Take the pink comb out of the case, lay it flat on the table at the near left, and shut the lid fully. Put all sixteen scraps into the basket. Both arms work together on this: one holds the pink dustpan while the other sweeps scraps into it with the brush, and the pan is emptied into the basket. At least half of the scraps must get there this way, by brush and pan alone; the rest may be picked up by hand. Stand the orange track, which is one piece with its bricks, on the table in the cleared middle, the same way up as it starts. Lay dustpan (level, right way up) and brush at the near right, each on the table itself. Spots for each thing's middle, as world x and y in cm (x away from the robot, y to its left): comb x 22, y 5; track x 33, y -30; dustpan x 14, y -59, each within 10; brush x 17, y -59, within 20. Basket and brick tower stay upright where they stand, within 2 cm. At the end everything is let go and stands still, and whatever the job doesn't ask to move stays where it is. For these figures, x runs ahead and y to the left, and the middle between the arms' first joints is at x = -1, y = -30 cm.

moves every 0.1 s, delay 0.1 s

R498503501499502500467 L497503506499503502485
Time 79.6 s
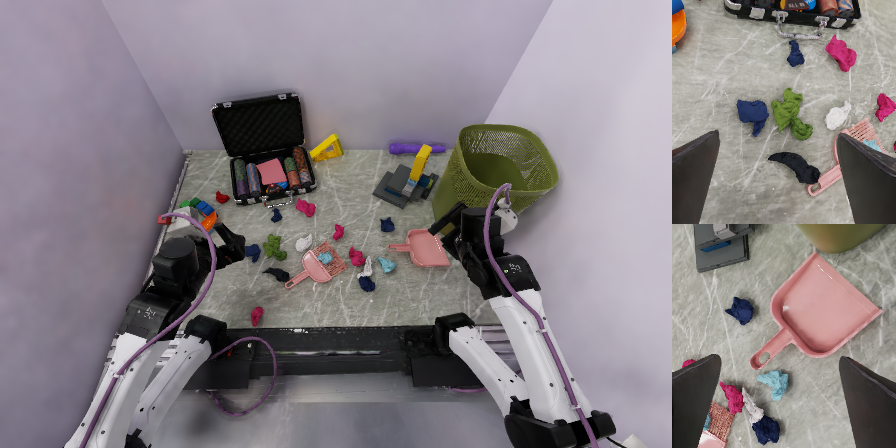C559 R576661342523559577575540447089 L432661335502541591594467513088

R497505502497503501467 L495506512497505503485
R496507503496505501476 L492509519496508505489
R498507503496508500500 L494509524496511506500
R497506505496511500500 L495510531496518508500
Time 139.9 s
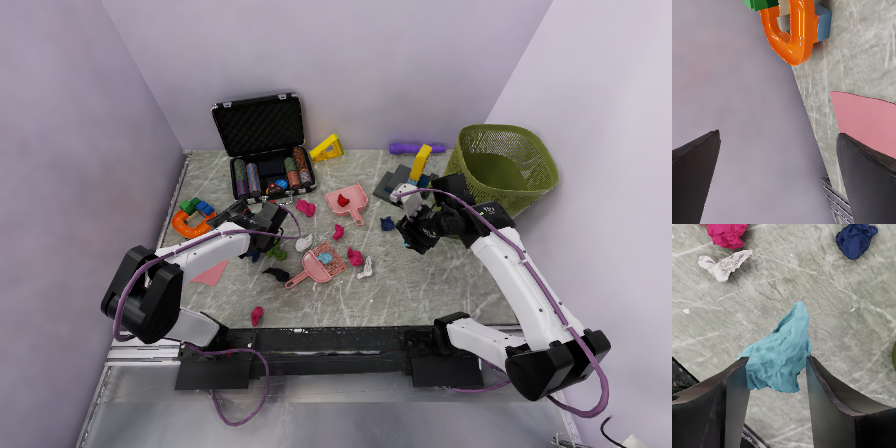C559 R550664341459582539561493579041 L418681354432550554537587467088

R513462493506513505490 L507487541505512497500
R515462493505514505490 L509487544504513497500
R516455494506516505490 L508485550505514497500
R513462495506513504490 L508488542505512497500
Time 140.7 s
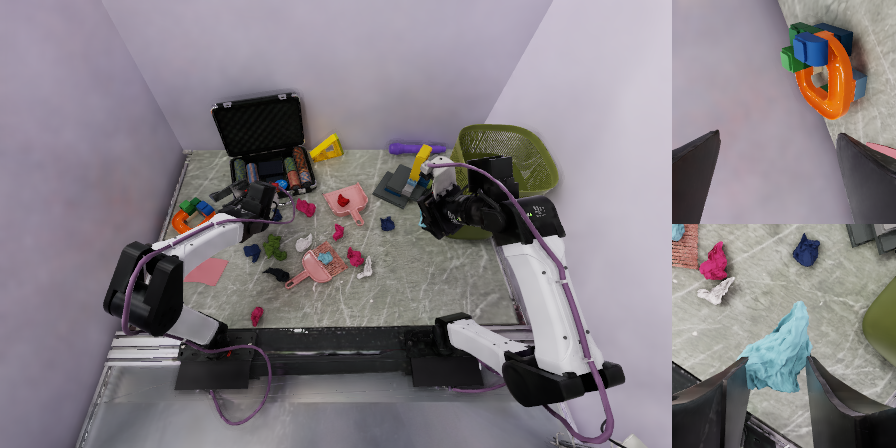C559 R556640342463572558578490562041 L418675372442548566530588463088

R526461508505518505490 L509483557506517498500
R526467509503518505490 L509482555506517498500
R528472512502517505490 L509482555506517498500
R530473515503517505490 L509481555506518498500
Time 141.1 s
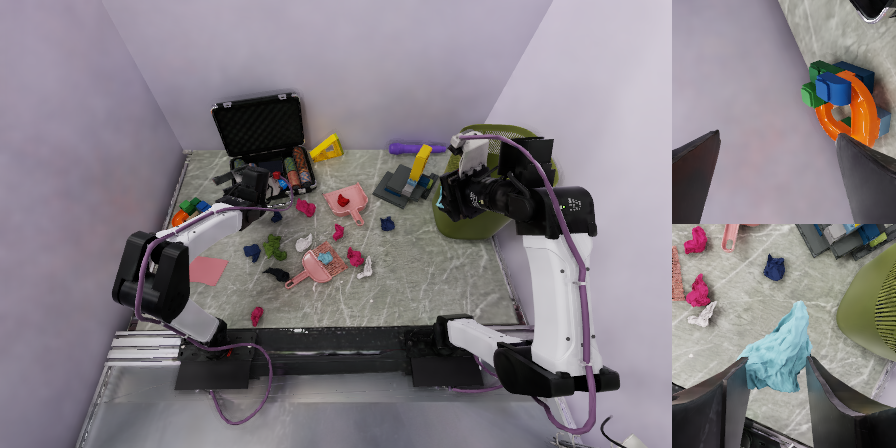C559 R564628347470566569588490547041 L418672384449548571526588460088

R532474518503518505490 L509481555507518498500
R530479521503516505490 L509481554507518499500
R529481523502515505490 L509481554507518499500
R531484524502514505490 L509480554507518499500
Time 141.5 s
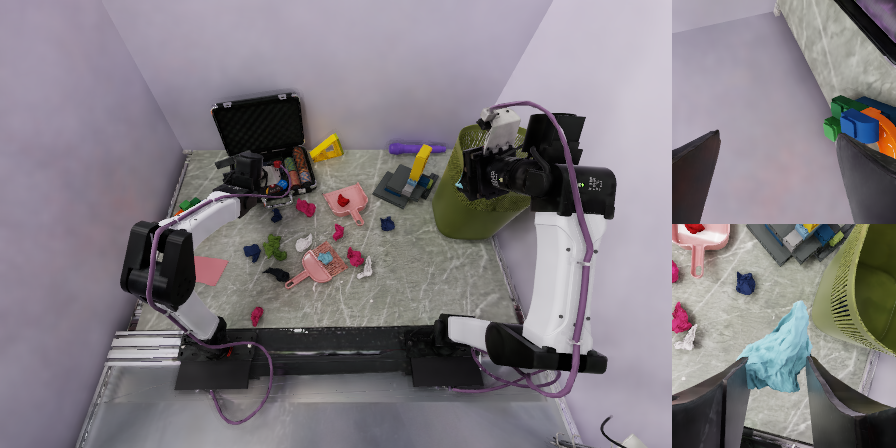C559 R574621354482564575595492530041 L418669396457547577522588458088

R521488516502510504490 L509482543507515499500
R521490516502510504490 L509481542507515499500
R522489518503510503490 L509481543507516499500
R530485525504513503490 L508479550508517499500
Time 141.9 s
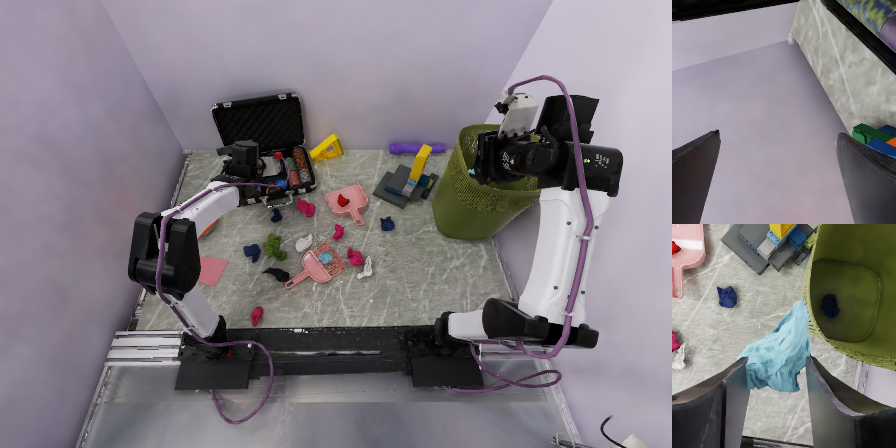C559 R583619362489564576598495519041 L419666406464547581518588457088

R523489519503510503490 L506482540507514499500
R524490520502511503490 L507483540507514500500
R526489520503512502490 L509481542507515500500
R533485525504514502490 L509479548507517500500
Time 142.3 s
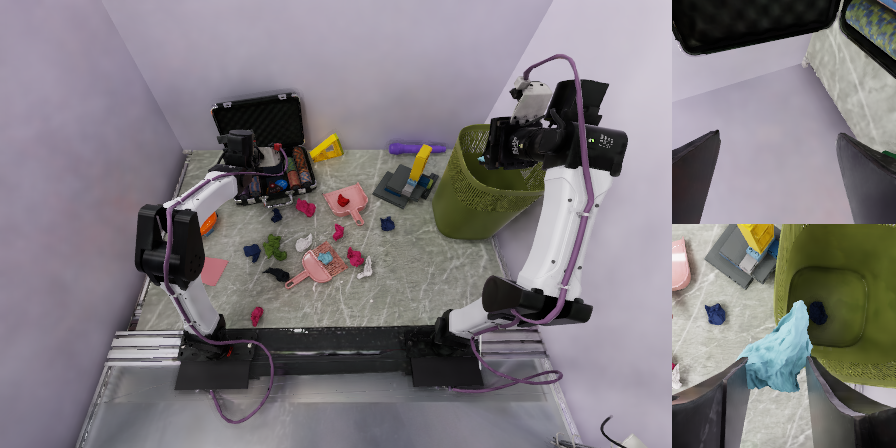C559 R590618370494564577599497510041 L419664416471546584514589457088

R527490517502512501490 L506483538506514500500
R527499517501512501490 L506485537505515501500
R527506516501512501490 L507485539505516501500
R532508519502513501490 L508482546506517501500
